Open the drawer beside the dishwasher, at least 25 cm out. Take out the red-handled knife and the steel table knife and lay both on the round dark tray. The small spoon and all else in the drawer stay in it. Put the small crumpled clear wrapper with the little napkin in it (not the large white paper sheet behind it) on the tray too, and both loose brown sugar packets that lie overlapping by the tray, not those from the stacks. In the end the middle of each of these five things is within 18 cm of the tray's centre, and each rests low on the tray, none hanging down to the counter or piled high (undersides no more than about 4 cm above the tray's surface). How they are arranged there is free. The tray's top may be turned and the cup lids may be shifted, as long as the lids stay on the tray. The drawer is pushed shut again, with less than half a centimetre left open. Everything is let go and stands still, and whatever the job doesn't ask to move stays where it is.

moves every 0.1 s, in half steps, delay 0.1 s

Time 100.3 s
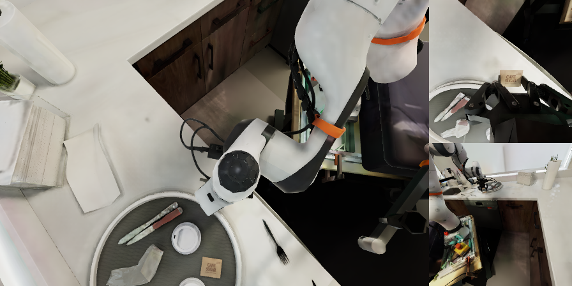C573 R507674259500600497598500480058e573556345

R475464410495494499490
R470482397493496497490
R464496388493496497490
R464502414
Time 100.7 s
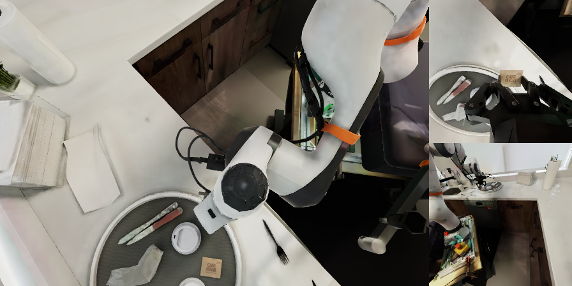C573 R507667247499600493599500485058e572557342

R458506416
R455506410498502501490
R452502398497502502490
R459502417
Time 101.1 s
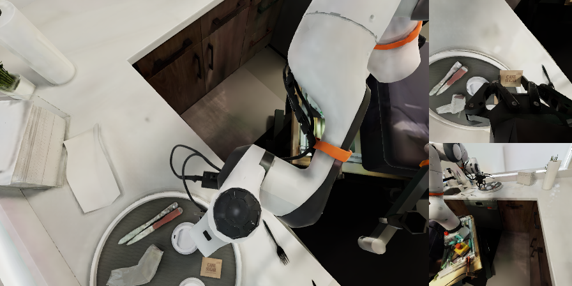C573 R505668237500600491599499487058e567563338

R458504416
R454504413498504501490
R451504401497504502490
R457506421
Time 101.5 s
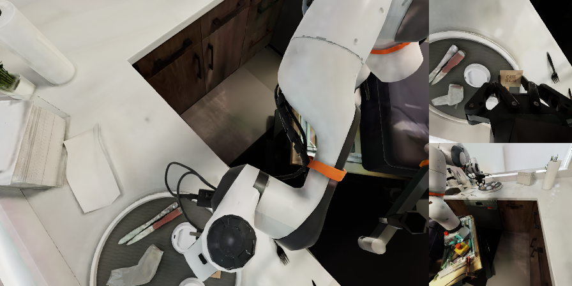C573 R503668226500599489599499488058e563569332

R455512419499504503490
R455516422499504503490
R455516422
R459516429
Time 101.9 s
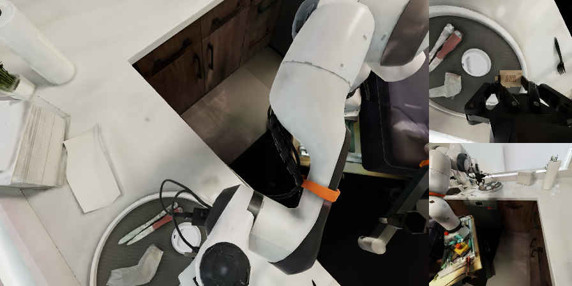C573 R500668215500599487599499490058e561577325

R462526446499504503490
R464532461
R467534473501506502490
R468532482502506503490
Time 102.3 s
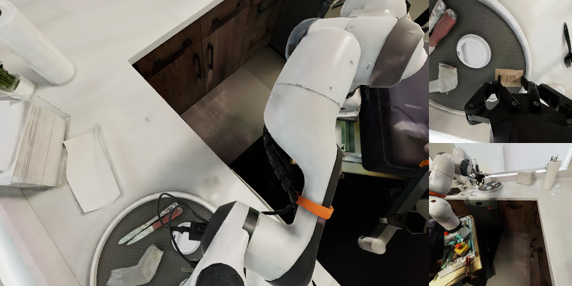C573 R499672207500599485599498490058e559584319

R470526485502504503490
R474524488502504503490
R476524491503504505490
R475526494503504505490
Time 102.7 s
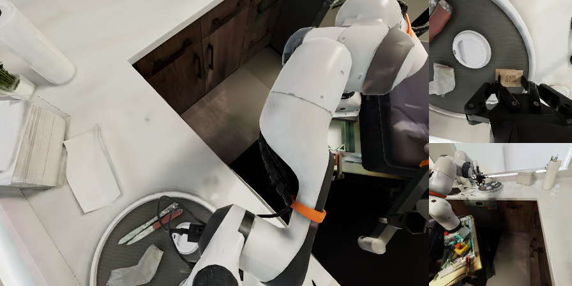C573 R498674206501599485599498490058e558587318

R475522494503504505490
R474516492501504506490
R474512492500504504490
R474508492500504504490
